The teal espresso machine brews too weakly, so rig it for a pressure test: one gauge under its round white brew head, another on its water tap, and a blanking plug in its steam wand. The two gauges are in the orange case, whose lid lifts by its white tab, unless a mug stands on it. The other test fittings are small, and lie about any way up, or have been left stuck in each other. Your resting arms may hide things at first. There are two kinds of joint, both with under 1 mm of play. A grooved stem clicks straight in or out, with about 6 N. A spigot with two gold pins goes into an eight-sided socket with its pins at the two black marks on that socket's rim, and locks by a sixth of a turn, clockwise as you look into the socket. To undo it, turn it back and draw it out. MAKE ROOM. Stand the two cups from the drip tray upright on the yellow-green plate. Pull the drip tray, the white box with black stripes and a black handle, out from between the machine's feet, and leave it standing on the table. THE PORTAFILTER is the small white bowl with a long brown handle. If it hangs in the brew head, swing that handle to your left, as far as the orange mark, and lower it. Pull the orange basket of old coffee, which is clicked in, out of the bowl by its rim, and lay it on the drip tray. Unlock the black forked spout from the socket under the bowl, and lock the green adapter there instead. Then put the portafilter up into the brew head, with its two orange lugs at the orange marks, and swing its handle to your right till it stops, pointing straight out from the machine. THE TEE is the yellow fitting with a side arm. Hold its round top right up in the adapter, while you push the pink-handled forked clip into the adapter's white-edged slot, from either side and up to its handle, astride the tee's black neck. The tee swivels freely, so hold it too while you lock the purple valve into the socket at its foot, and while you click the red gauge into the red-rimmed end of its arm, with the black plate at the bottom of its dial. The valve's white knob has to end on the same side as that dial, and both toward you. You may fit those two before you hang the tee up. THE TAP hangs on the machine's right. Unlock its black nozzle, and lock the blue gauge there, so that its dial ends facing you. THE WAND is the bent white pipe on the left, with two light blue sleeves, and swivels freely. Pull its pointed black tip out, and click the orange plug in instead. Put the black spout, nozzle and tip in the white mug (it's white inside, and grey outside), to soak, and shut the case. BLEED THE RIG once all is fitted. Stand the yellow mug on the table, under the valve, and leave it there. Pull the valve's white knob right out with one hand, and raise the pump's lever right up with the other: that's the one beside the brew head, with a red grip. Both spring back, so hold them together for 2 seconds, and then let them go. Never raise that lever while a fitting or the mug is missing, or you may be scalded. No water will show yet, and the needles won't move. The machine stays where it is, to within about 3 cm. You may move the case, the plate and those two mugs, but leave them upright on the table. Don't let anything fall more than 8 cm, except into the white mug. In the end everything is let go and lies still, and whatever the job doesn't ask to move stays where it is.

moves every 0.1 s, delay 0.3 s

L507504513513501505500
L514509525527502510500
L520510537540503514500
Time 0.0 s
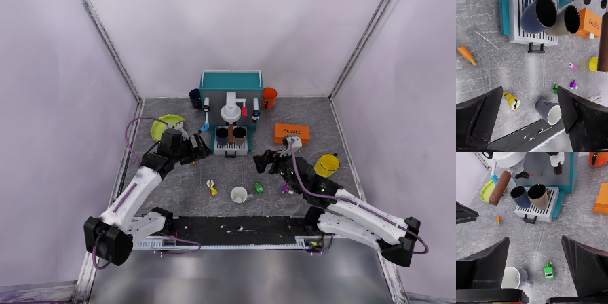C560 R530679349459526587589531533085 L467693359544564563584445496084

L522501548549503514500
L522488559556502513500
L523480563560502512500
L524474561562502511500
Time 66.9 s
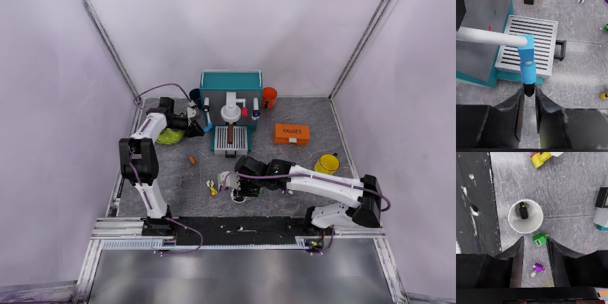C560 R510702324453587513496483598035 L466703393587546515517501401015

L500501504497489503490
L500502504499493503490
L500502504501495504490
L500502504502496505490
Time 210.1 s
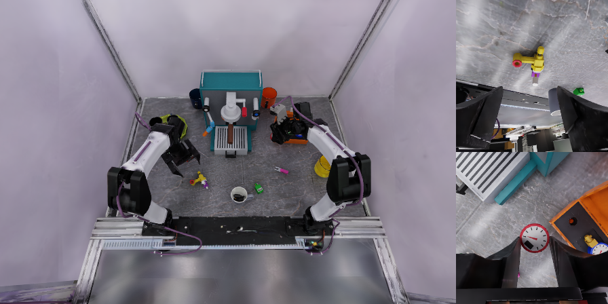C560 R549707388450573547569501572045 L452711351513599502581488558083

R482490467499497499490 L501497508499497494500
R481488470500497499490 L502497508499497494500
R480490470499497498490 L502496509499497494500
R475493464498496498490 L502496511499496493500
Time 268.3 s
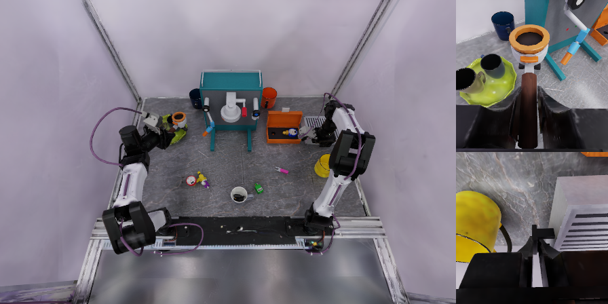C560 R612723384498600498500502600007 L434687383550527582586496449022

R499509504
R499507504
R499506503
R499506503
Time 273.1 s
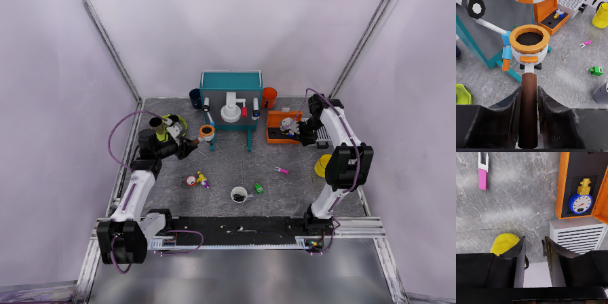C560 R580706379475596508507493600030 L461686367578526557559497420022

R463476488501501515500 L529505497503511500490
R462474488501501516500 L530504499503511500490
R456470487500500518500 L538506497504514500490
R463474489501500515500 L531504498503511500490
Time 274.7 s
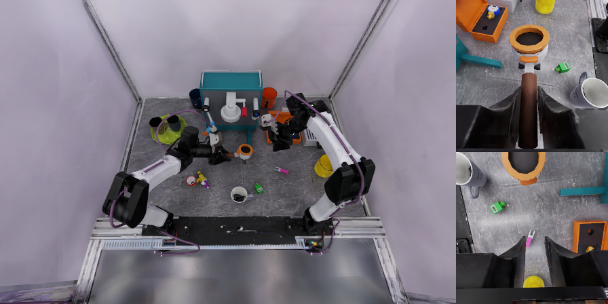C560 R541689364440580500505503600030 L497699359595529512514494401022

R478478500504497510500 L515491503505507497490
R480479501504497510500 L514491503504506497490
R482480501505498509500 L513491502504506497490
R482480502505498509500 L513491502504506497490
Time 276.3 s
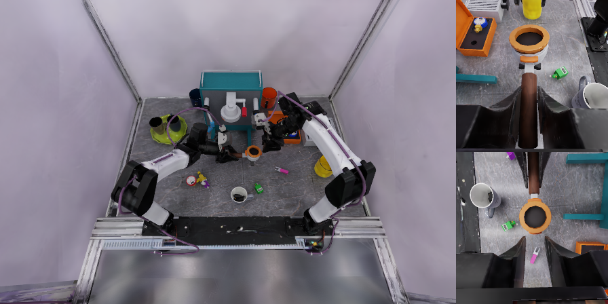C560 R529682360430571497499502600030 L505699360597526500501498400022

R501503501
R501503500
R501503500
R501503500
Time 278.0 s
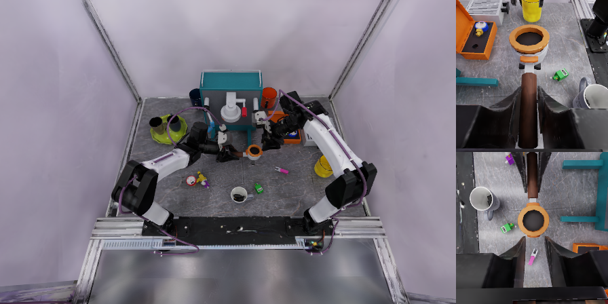C560 R528681360429571498499501600030 L506698360597525500500498400022

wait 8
R498501498499499499540
R497500497498499498540
R494502497498499498537
R492503497499499499510
R489504498501499500506
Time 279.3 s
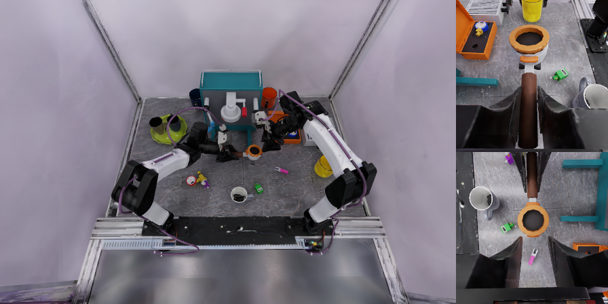C560 R528681360430571498499502600055 L506698360597525500500498400022

R487506499
R486508501
R487506502
R488503504503501501500
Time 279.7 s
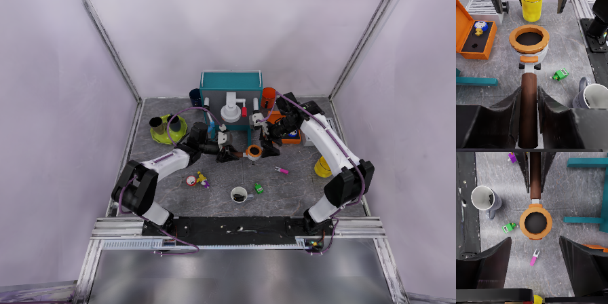C560 R527684359431572495497504600078 L505698360597525500500498400022

R489502504503502501500
R489502503502501501500
R489502503
R491501503
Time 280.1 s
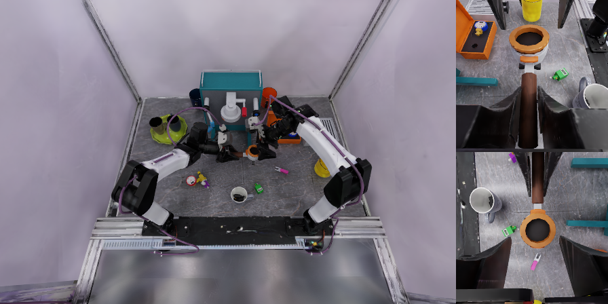C560 R524687359431573495497505600078 L505698360597525500500498400022

R493501503
R494501503
R495500502
R495499502
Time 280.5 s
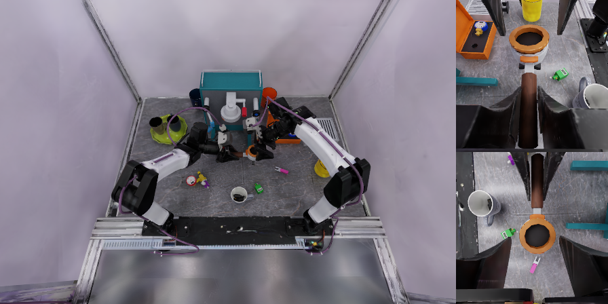C560 R522688359431572495497504600078 L505698360597525500500498400022

R496499502
R496499502
R497499502
R498499501
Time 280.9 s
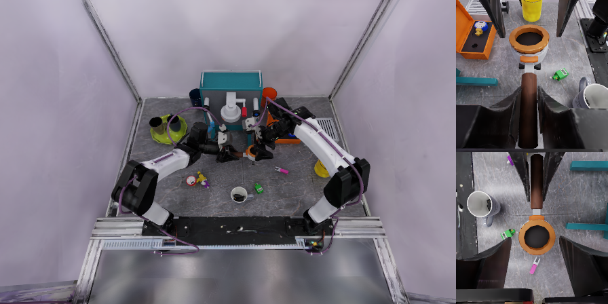C560 R522688359431572495497504600078 L505698360597525500500498400022

hold
hold
R500500500501500500460
R500500500501500500460
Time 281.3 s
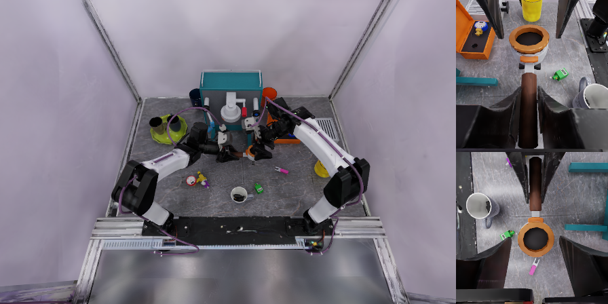C560 R521688359431572496498503600078 L505698360597525500500498400022

R500500500500500500460
R500499499500500500460
R501499499500500500460
R500499499500500500460
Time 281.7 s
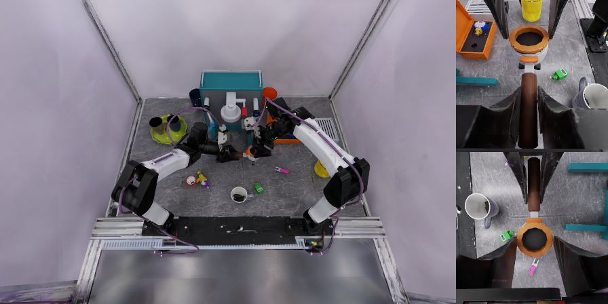C560 R521688360431572497498503600059 L505698359597526499500498400022

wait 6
R500494499501500501490
R499489500
R499481499
R499473499
R500465499
R500464499499500501490
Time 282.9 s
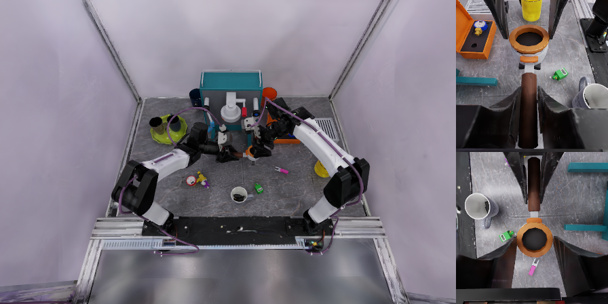C560 R521688360431572497498503600059 L505698359597525500500498400022

R501477498
R501489498496500499490
R501499497496500499490
R500499498497500499490
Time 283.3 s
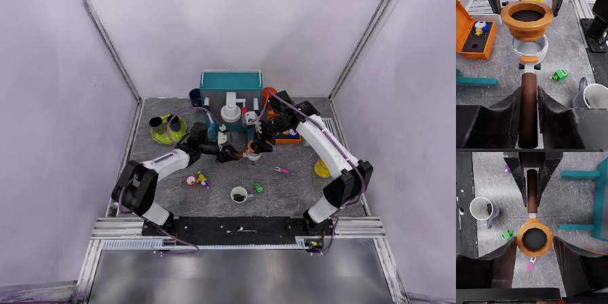C560 R520678360430571500498499600059 L506698359597525500500498400022

R499497501
R499496501
R499497502
R499498501
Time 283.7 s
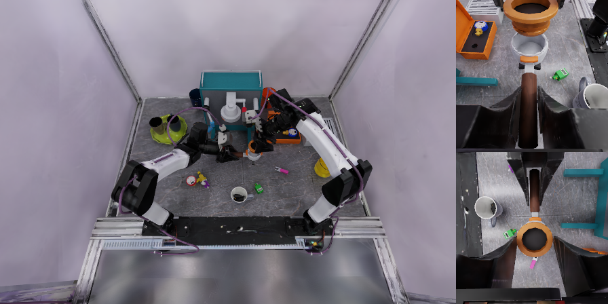C560 R521678359431572497498502600059 L505698360597525500500498400022

hold
hold
hold
hold
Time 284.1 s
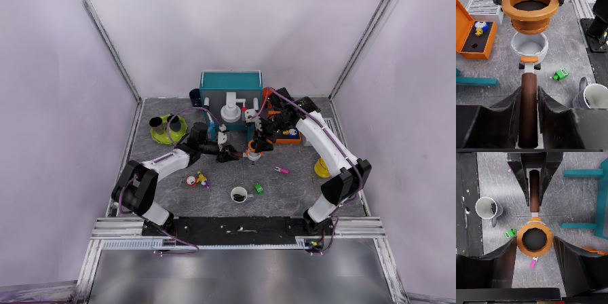C560 R521677360431573497498503600059 L505698360597525500500498400022

R513497508500504500490
R525494515500508500490
R537491522501512500490 L500499500
R532493518501510500490
R532496517500509499490
R533498516500509499490
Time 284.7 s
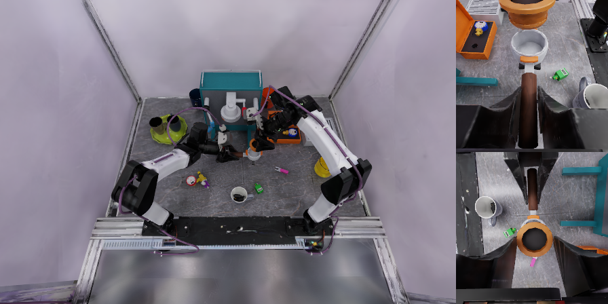C560 R524676362431573500502503600059 L505698360597525500500498400022

R539497521501511499490 L500498500
R533499517501509499490 L500498501
R532501517501509499490 L501497501
R532504518501509498490 L501497501
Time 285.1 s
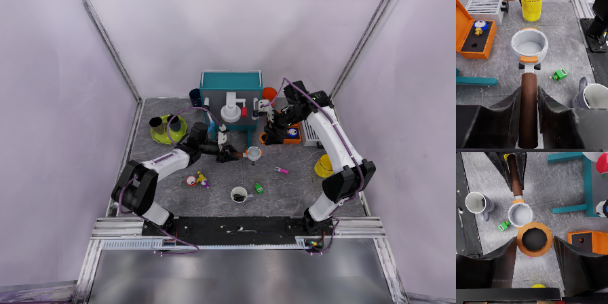C560 R534674367432573508515503599059 L505698359597526500500498400022

R539505522501511498490
R533504519501509498490
R534506519501509498490
R534507519501509498490 L500499500
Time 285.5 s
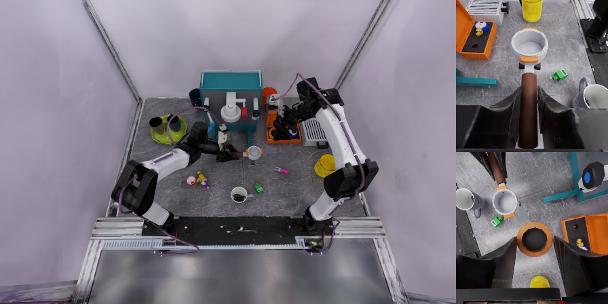C560 R543674373434573515526503597059 L506698360597525500500498400022

R540509522502511497490
R534507519502509497490
R534509520503510497490
R535510523504510497490
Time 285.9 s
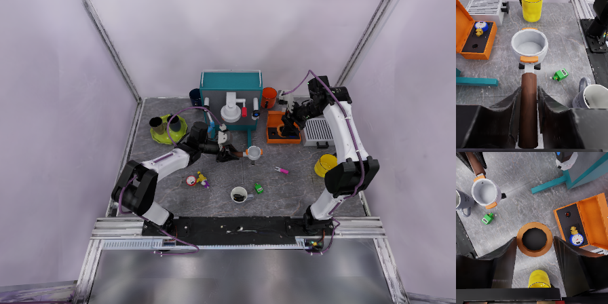C560 R553676378436574521536504593059 L506698360597526500500498400022

R541512527504512497490 L500499500
R535512523503510497490
R536516523502510497490
R535517523502511497490 L500499500
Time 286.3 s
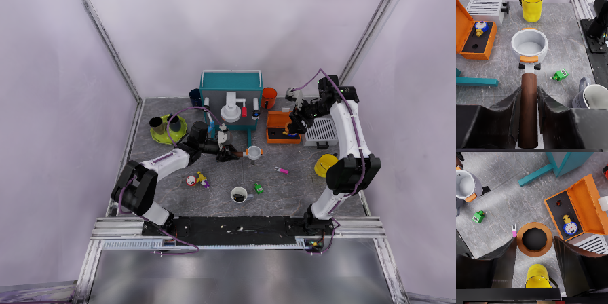C560 R562678383439575528545504589059 L506698360597526500500498400022

R540519525502513497490
R534517521502511497490
R535520521501511497490
R535523520500511497490
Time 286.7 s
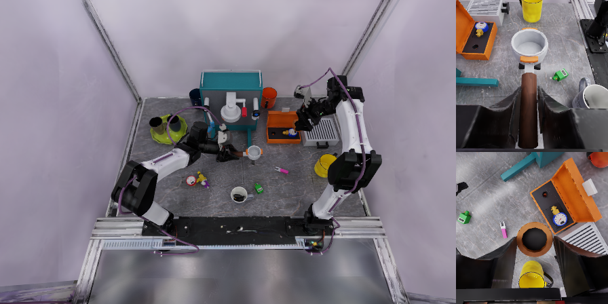C560 R571681388443575534554503584059 L506697360597525500500498400022

R541527523500513497490 L500500500
R534523518500511498490
R536525518500512497490 L500499500
R535525518501512497490
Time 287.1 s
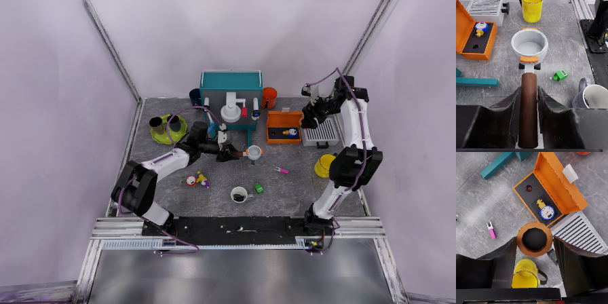C560 R580685394448575540562501579059 L506697360597525500500498400022

R540529521501514497490
R532525517500511498490
R535528517500512498490 L500500500500500499490
R535528518500512497490 L500500500
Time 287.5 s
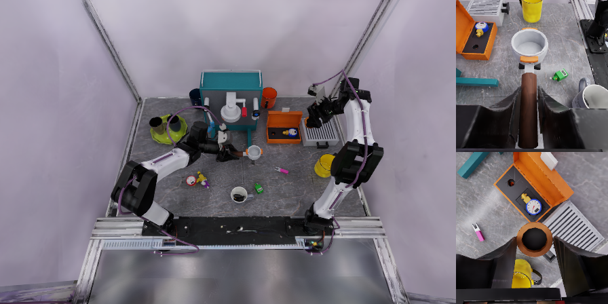C560 R589691399453576545569501572059 L506697360597525500500498400022

R540531520501513497490 L500500500
R533526515501511497490
R534528515501511497490 L500499499
R531526514501510497490
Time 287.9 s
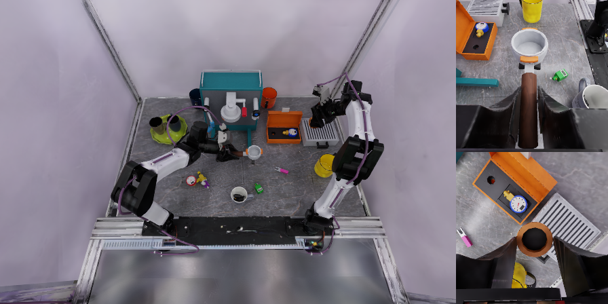C560 R597698404458577548576501565059 L506697360597525500500498400022

R531525515501510497490
R531527513500510497490
R527521510501509497490
R521517508502507497490 L500502498
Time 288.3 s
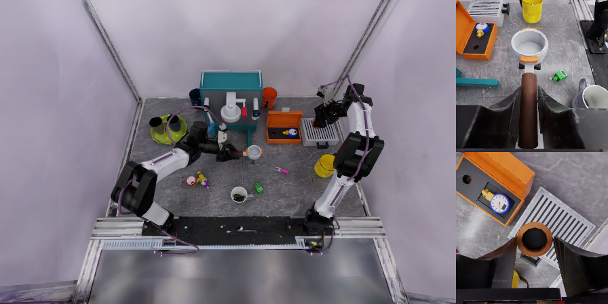C560 R604704408463577552581500558059 L506697360597525500500498400022

R515515505502505497490 L499502498
R512517503501504498490 L499503498
R511519501500503498490 L499503498
R511519501500503498490 L500502498
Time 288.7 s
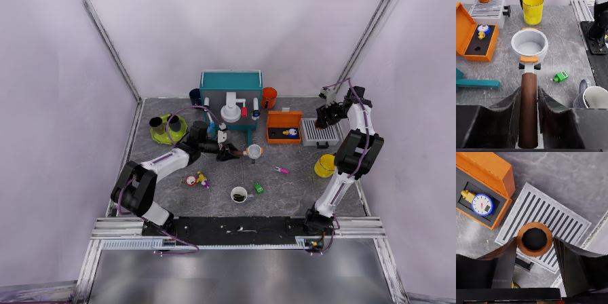C560 R609710411466577554585500553059 L506696360597524500500499400022

R511518500500503498490
R511518500500503498490
R511515499500503498490
R511513499500503498490
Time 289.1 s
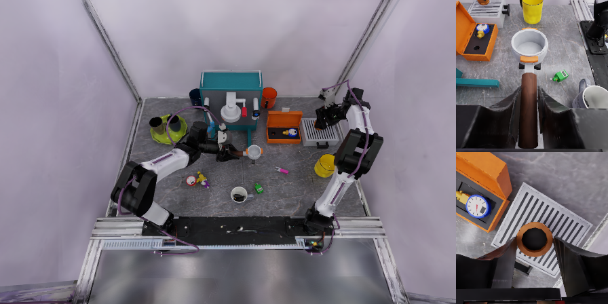C560 R609713411467577554585500553059 L506697360597525500500499400022

R511511499500503498490
R511509499500503498490
R511509498500503498490
R510509498500503498490
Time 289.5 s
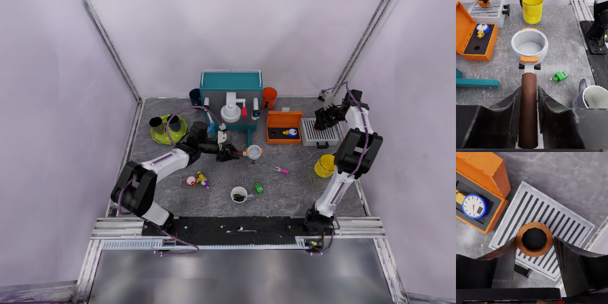C560 R609715412467577554585500553059 L506697360597525500500499400022

R509508498500503499490
R506504499
R503500501
hold
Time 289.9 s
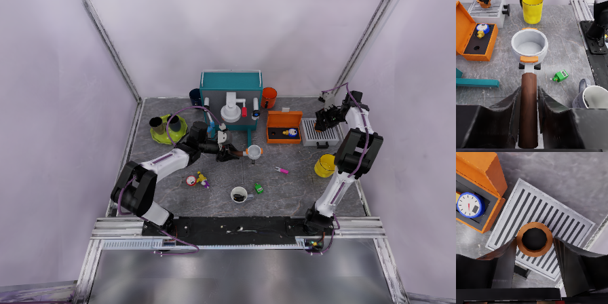C560 R611717411468578554586499551059 L506697360597525500500499400022

hold
hold
hold
hold
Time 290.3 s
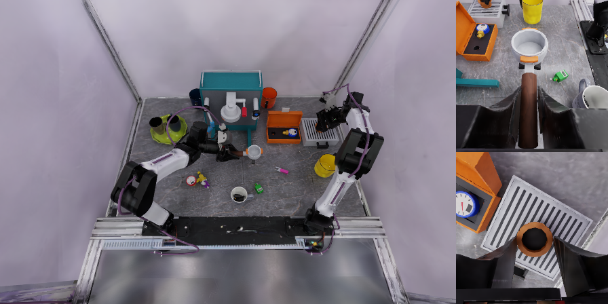C560 R612717411470578555587498550059 L506697360597525500500499400022

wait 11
R499503499
R499506499
R499506500
R500506502
R500507503
R501507503
R500500500500500500490
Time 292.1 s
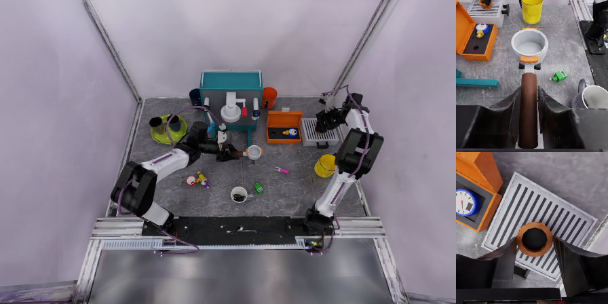C560 R612719410469578554587499550059 L506697360597525500500498400022

R500500500
hold
hold
R501500500500500500524
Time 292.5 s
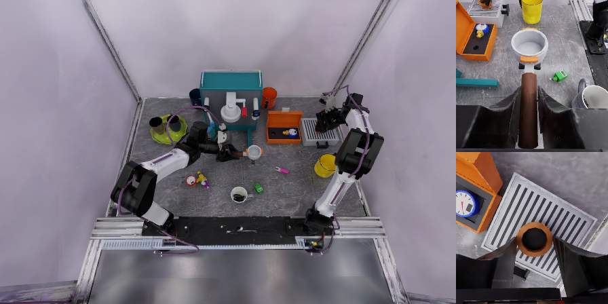C560 R612719411469578555587500550059 L506697360597525500500498400022

R501500500500500500524
R501500500500500500523
hold
hold
hold
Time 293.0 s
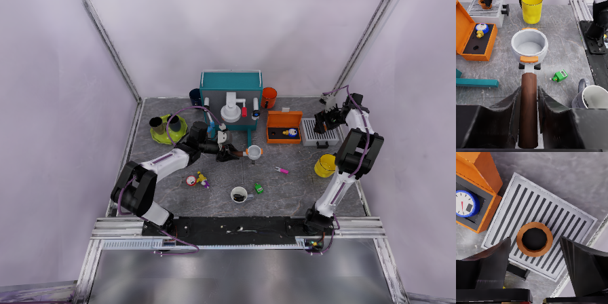C560 R612719411469578555587500550080 L506697360597525500500498400022

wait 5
R500489500
R500477500
R500465501
R501457503
R496455497503499500500 L501498500498498500490
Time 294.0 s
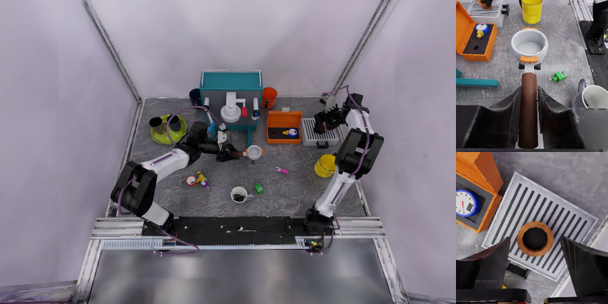C560 R612718410469578554587500550081 L506697360597525500500498400022

R491456490503498502500 L503496499497496500490
R475454475508495505500 L509488497490488499490
R462443465514492507500 L515481495485481498490
R452434457521488508500 L519473494481475495490
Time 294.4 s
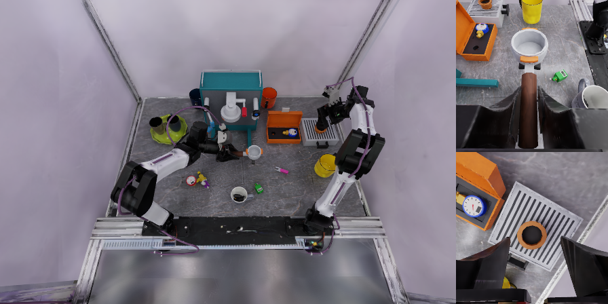C560 R612709411469578555587500550081 L506697359597525500500498400022

R449430458526486509500 L518471496478471492490
R451437461527485510500 L516473500474468488490
R451447460526484511500 L516476503471466484490
R452452458525483511500 L517474505470466478490
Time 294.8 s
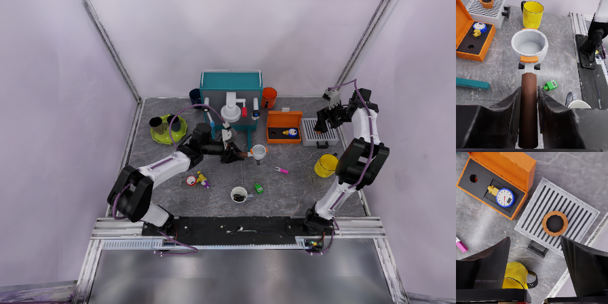C560 R601695397460570559583501555081 L512690355597523509513482402022

R453452455525482511500 L517470506470467473490
R454450454525482511500 L516464507470468467490
R454451452525481511500 L515458508470469463490
R453456453524481512500 L514454508470471458490
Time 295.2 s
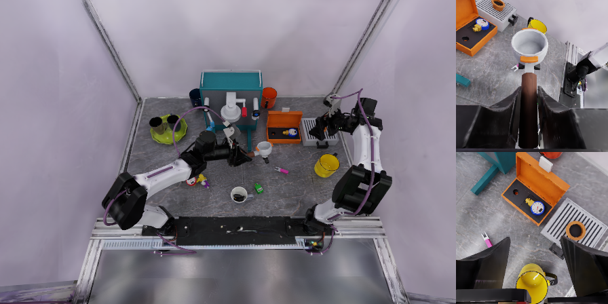C560 R588684385447555565577498564081 L517686351595519524530457415022

R453460453522481512500 L512452509470473455490
R450463455520480512500 L510455510470476453490
R450464459519481512500 L508460511469478453490
R446466463518481512500 L505464510469481452490
